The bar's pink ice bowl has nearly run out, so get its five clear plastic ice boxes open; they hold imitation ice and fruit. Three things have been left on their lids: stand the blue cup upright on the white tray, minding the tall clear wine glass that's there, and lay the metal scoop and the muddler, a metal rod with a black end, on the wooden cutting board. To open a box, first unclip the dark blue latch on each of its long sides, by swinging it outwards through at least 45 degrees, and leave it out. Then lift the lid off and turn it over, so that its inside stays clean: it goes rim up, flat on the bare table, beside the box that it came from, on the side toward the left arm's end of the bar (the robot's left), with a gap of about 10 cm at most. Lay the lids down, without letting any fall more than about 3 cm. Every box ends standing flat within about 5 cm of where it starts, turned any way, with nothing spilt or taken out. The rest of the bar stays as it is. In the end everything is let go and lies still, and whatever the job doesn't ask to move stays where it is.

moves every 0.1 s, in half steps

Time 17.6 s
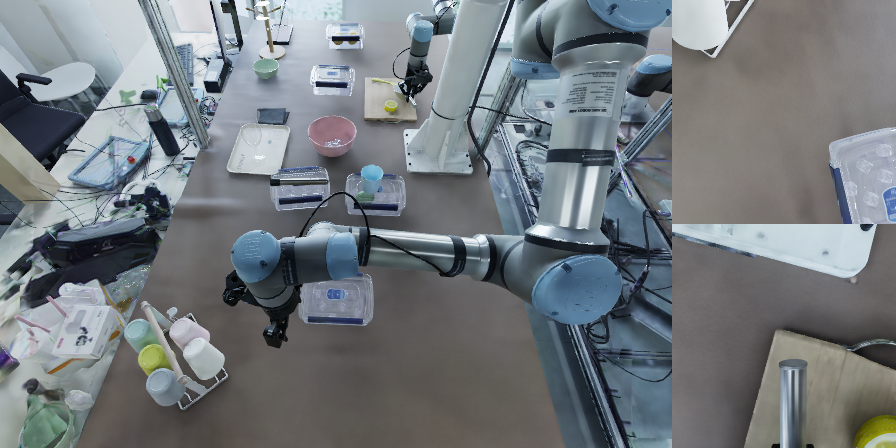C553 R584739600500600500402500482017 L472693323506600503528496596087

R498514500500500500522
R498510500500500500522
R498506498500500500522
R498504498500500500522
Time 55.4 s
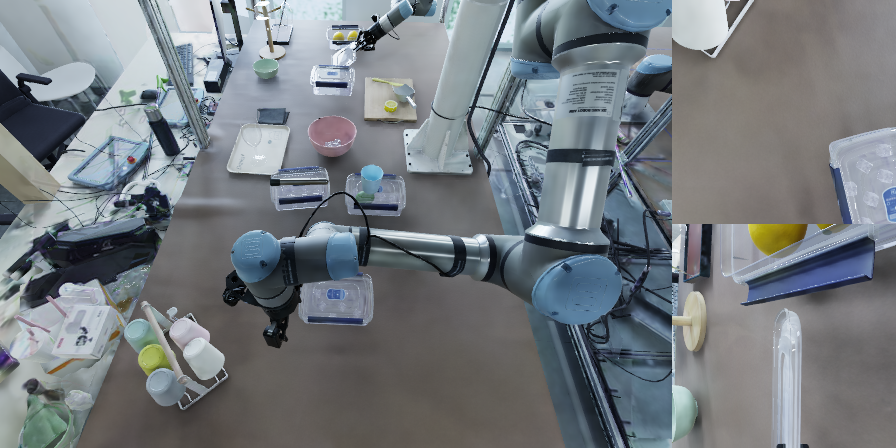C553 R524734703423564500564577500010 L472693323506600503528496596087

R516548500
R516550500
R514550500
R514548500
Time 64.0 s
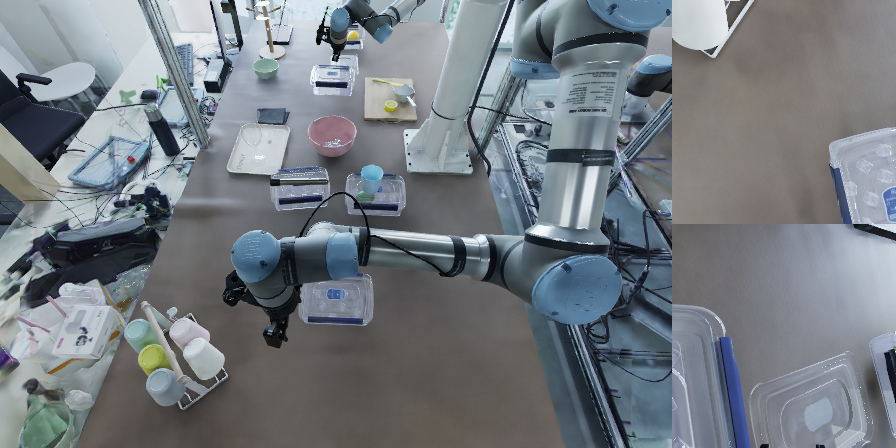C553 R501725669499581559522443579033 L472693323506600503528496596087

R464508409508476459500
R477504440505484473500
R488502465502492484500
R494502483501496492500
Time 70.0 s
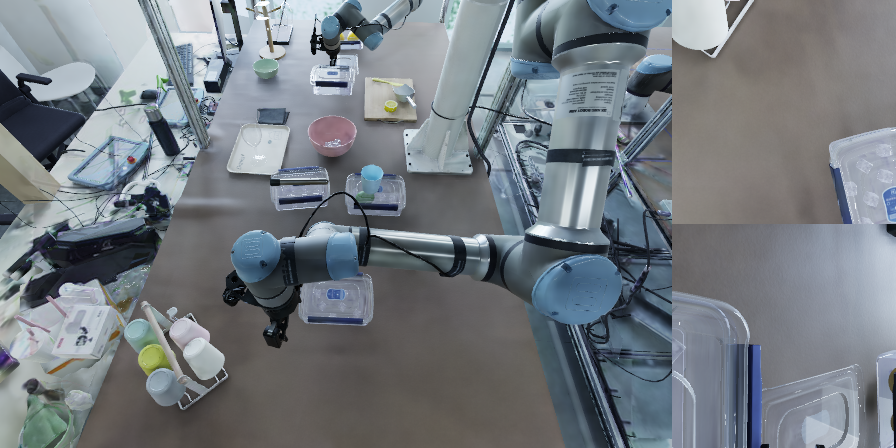C553 R498730674505579561507439579032 L472693323506600503528496596087

R501518526
R501522524
R502524522
R502524518
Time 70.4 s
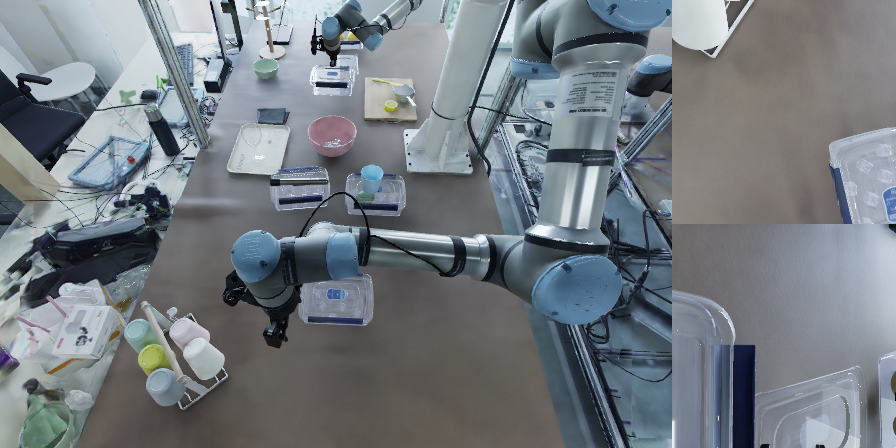C553 R499732676505579561507439579032 L472693323506600503528496596087

R501524514
R501512508
R500500502
R500482496
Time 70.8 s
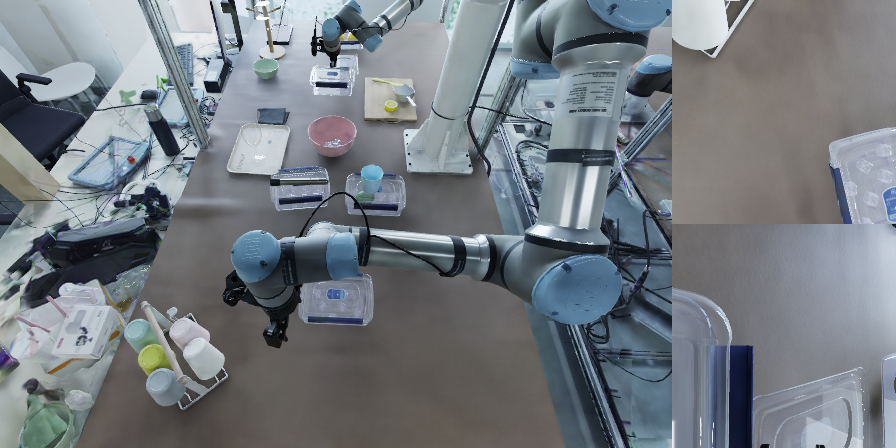C553 R499734678505579561507439579032 L472693323506600503528496596087

R499470492
R499458490
R497462490
R498466482
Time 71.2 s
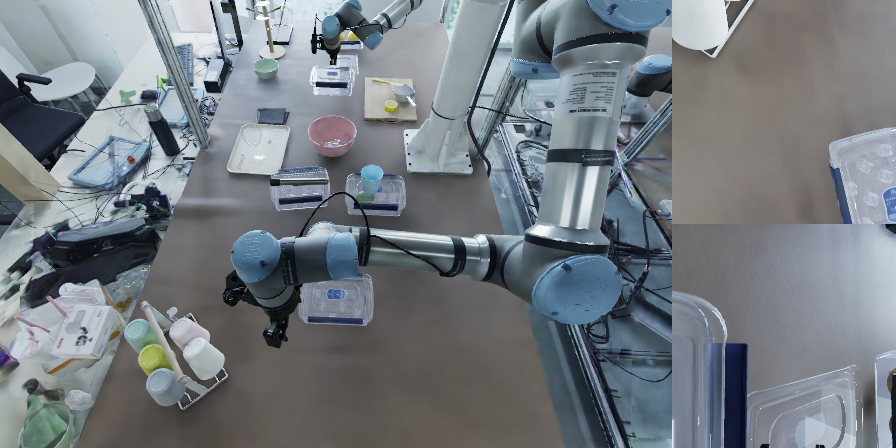C553 R499731677506579561506439579032 L472693323506600503528496596087

R497472474
R496480466
R496486460
R495492454
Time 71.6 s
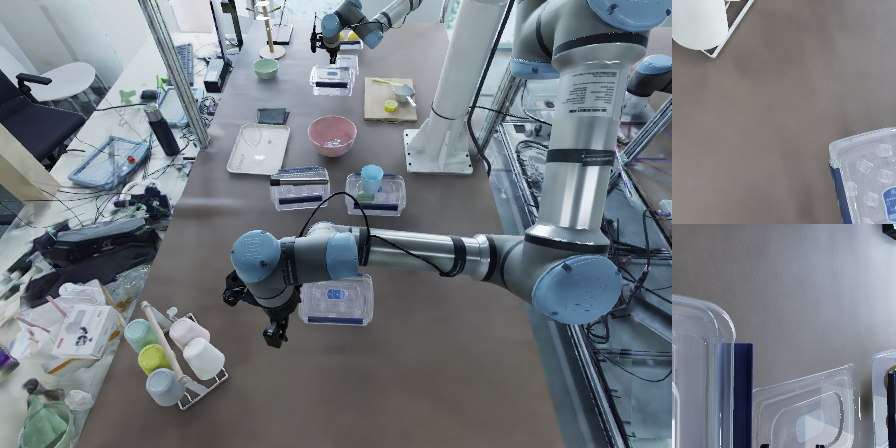C553 R498728674506579561507439579032 L472693323506600503528496596087

R495496452
R495498452
R495500452
R497500452
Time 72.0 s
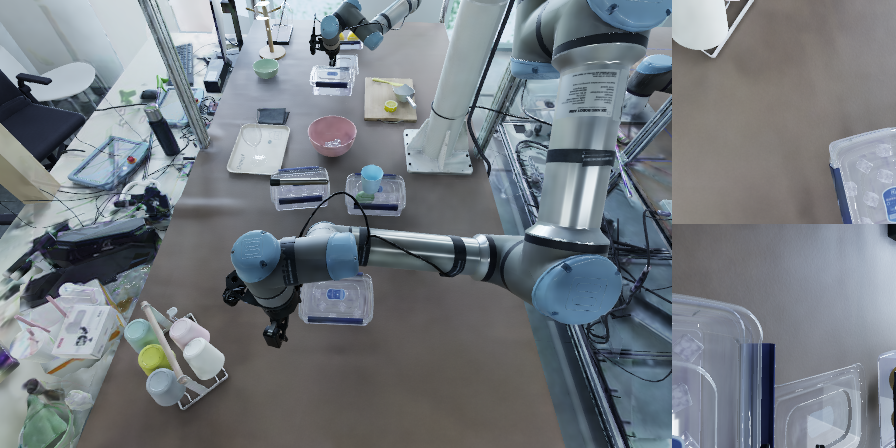C553 R498728668505579561507439579032 L472693323506600503528496596087

R497502454
R497502452
R497502454
R495502454
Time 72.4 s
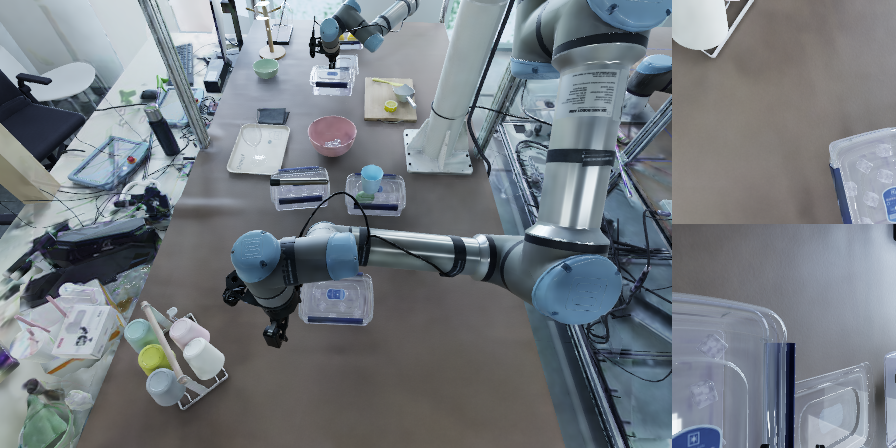C553 R497728663505579561507439579032 L472693323506600503528496596087

R495500454
R495500452
R495500452
R497500452
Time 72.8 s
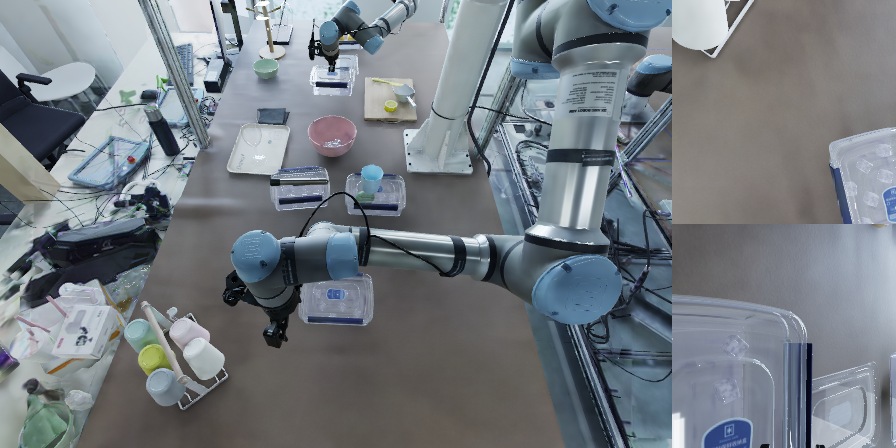C553 R497728657505579561507439579032 L472693323506600503528496596087

R497502452
R497502454
R497502454
R495502454
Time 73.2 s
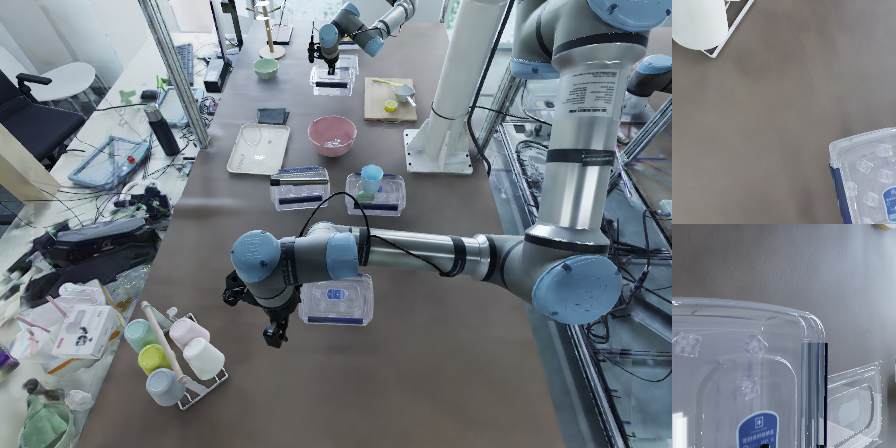C553 R497728652505579561507439579032 L472693323506600503528496596087

R495502454
R495502454
R497502454
R497502454
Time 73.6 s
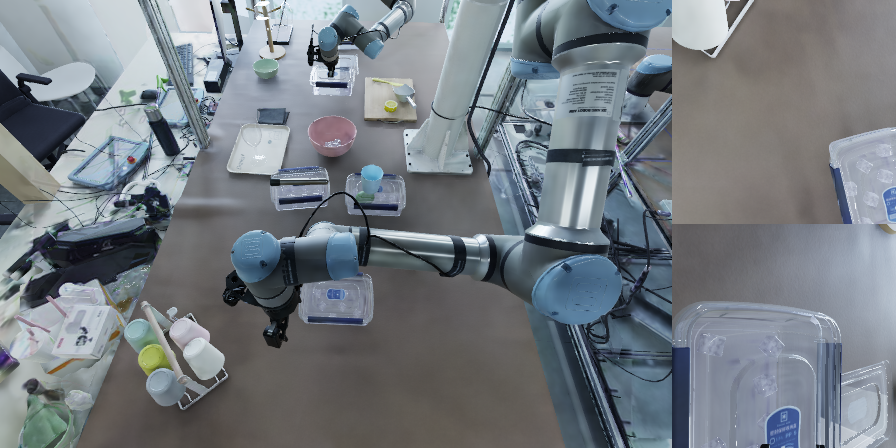C553 R496728646505579561507439579032 L472693323506600503528496596087

R497502456
R498502458
R496504462
R496504466
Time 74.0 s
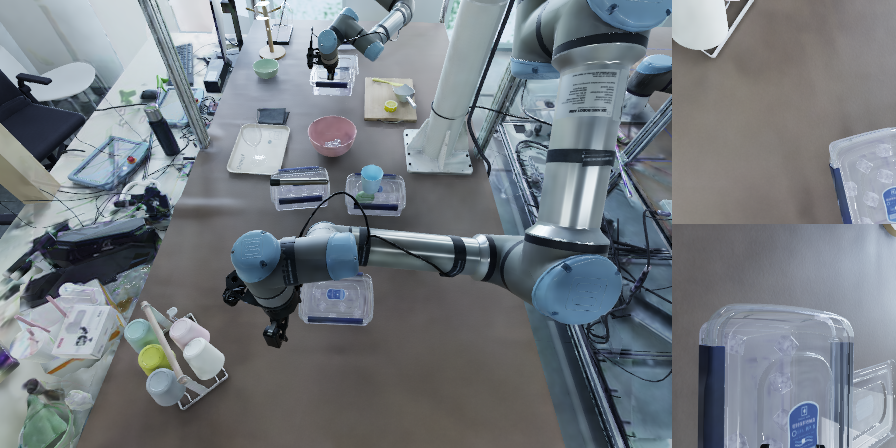C553 R496729641505579561507439579032 L472693323506600503528496596087

R497504470
R497504474
R497504476
R498502478
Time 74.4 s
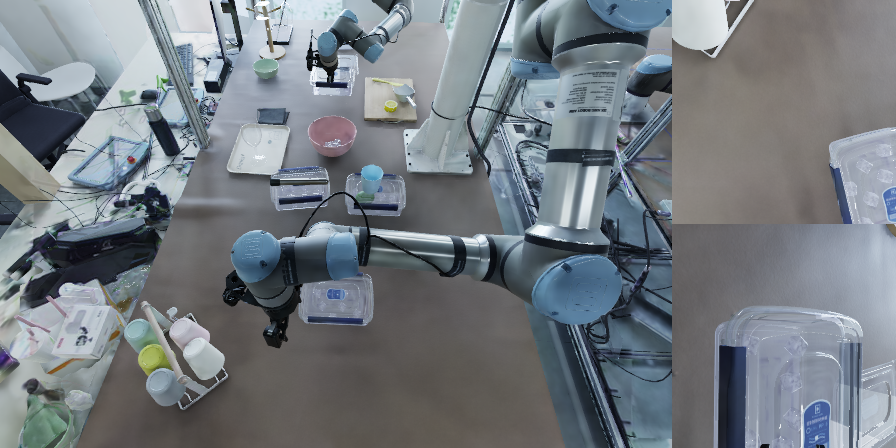C553 R495729637505579561507439579032 L472693323506600503528496596087

R498502480
R500500480
R500500480
R500500480
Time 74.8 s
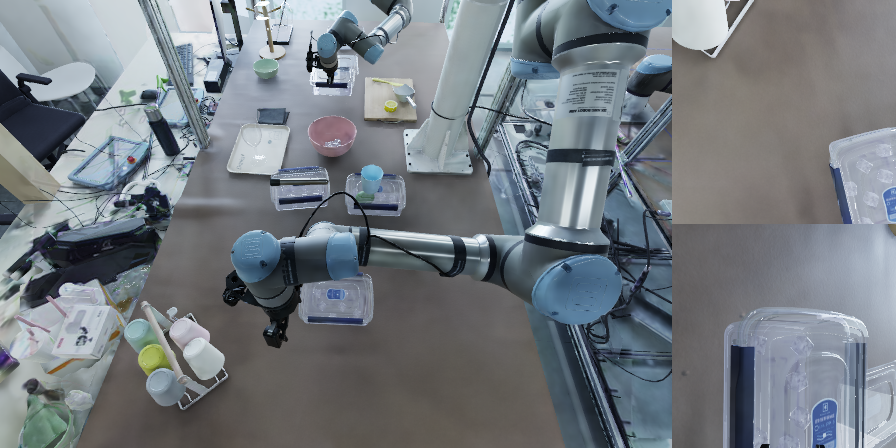C553 R495729635505579561507439579032 L472693323506600503528496596087

R500500480
R498500480
R498500480
R498502480
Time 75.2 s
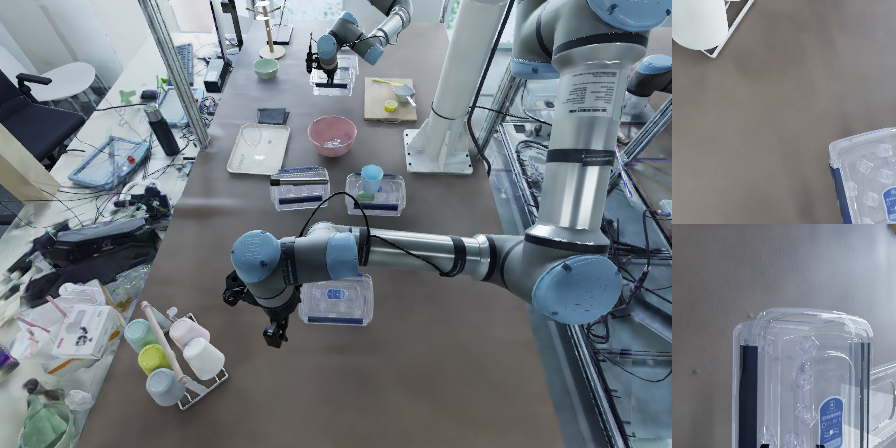C553 R495729633505579561507439579032 L472693323506600503528496596087

R498504480
R498506482
R498508484
R499510486
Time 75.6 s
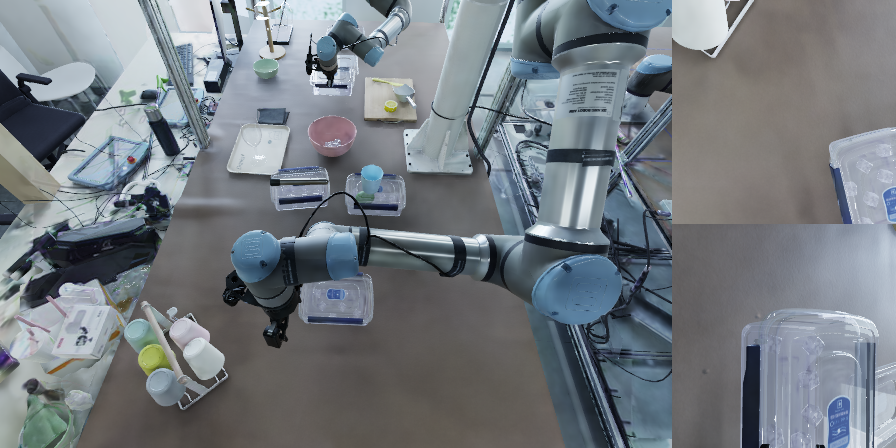C553 R495730631505579561507439579032 L472693323506600503528496596087

R499510488
R499510488
R499510490
R499508490
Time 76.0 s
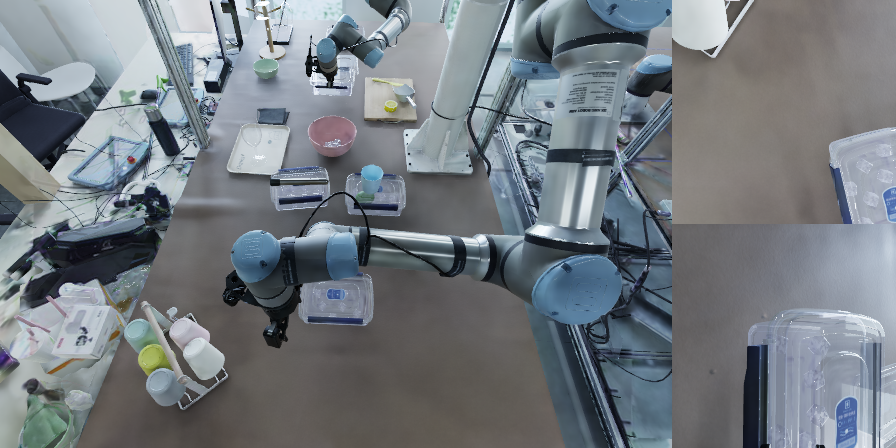C553 R495731630506579561507439579032 L472693323506600503528496596087

R499508492
R499506492
R499506494
R499506494
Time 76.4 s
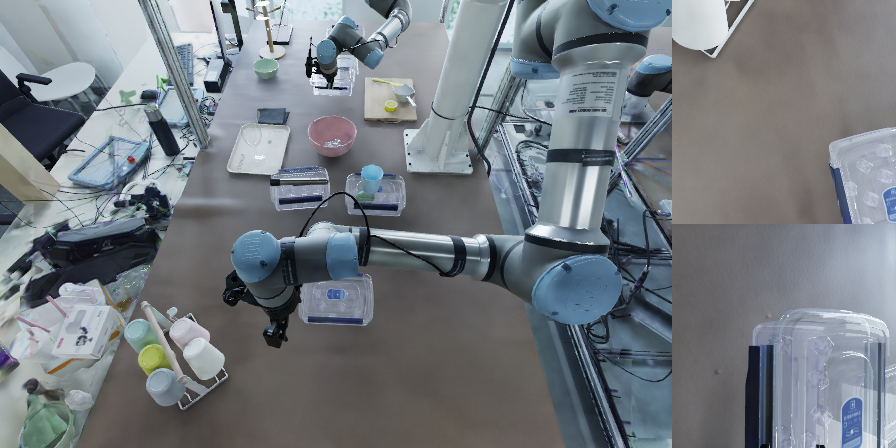C553 R495732629506579561507439579032 L472693323506600503528496596087

R499508494
R499508494
R499508494
R500508496
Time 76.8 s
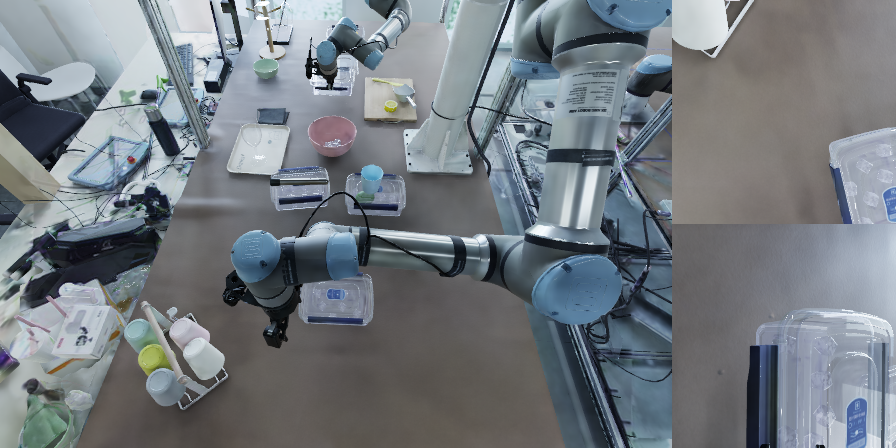C553 R495733629506579561507439579032 L472693323506600503528496596087

R500508496
R500508496
R500506496
R500504496
